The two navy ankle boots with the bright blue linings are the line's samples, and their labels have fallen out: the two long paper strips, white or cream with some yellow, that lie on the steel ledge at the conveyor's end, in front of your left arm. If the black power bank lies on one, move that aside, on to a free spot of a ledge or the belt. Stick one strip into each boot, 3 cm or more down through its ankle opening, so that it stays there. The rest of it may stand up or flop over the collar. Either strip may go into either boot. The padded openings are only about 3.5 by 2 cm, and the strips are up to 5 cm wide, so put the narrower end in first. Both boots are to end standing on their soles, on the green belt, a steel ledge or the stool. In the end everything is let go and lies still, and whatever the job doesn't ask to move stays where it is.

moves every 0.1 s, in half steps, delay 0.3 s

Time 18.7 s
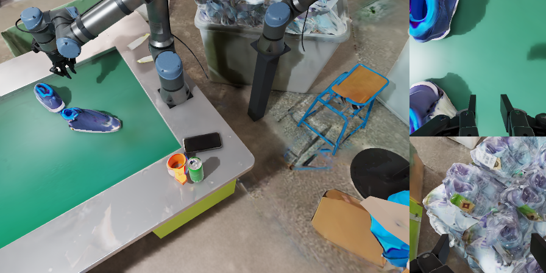C561 R549675634474587541585501552088 L342736473497600503553499585028

L581486627510552511500
L591490621513556510500
L595494619515556509500
L597508615517560507500
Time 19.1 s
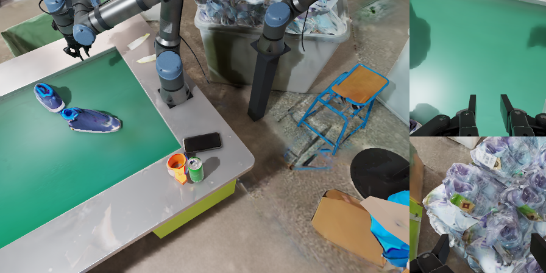C561 R549675634474587541585501552088 L357733500491599513580500560028

L596518617517562507500
L591536617519564504500
L586546618520564505500
L576564615521562501500
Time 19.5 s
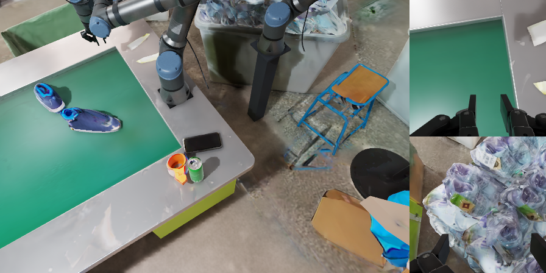C561 R549675634474587541585501552088 L372734519493597524595500530028

L570574613519560500500
L564584612516556496500
L563586609515556497500
L559580597514548496500
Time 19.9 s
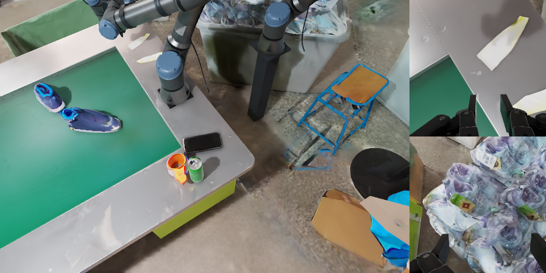C561 R549675634474587541585501552088 L388745543505592538599500487028

L555572584512544495500
L546558564509532496500
L538548553508528495500
L528532535504518498500
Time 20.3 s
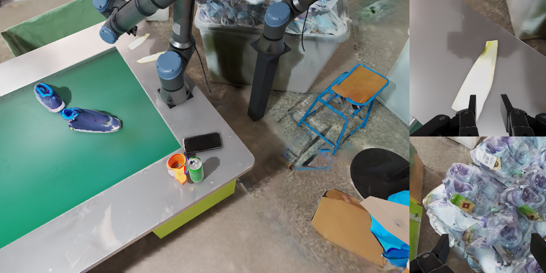C561 R549675634474587541585501552088 L397758558518589542592500461028

L521524527504514498500
L511512513503506499500
L503506506
hold
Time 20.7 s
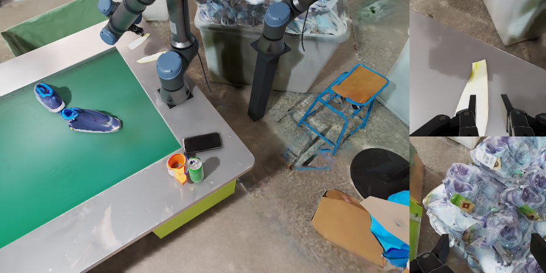C561 R549675634474587541585501552088 L403765566526587543585500448028

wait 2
L500510500
L499522502
L501534503
L500540504
